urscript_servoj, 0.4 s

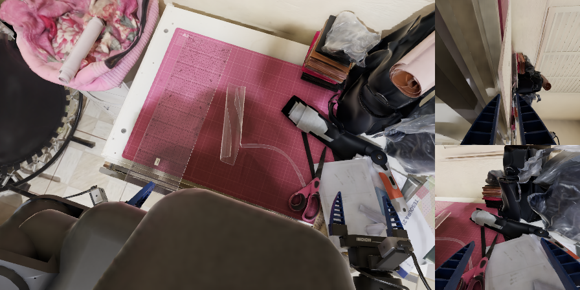R joints 57 -17 -23 -135 60 -35 3, 247 -319 120, 94 24 -24, 24 -97 -2, 102. L joints 59 14 -5 -97 -26 -64 -22, 113 191 3, 92 -38 -4, 4 -1 100, 24. Camera 133 1 760, 20 7 -98, 32 -95 0
servoj([0.9968, -0.2942, -0.4086, -2.3576, 1.0506, -0.6146, 0.0446]) # right
rq_move(0) # right
servoj([1.0348, 0.2504, -0.0898, -1.6864, -0.4524, -1.1214, -0.3797]) # left
rq_move(195) # left

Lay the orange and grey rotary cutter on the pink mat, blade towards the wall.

servoj([1.0737, 0.3251, -0.0975, -1.5215, -0.3450, -1.3011, -0.2853]) # left
rq_move(140) # left
